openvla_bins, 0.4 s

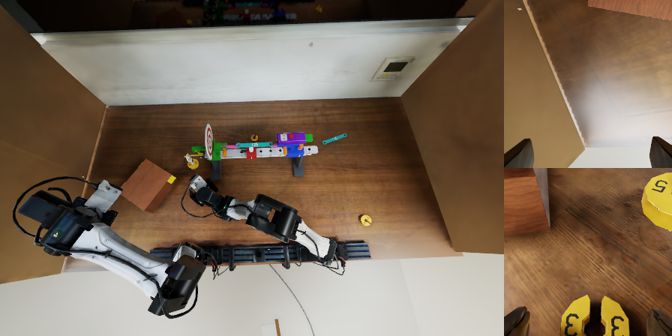R -249 81 909, -66 -38 65, 67 -69 28, 63. L -472 137 612, -47 6 88, 78 49 38, 62. Camera 909, -1 -35 -94

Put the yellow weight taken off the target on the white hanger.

127 127 128 128 128 129 176 128 128 128 128 128 128 173
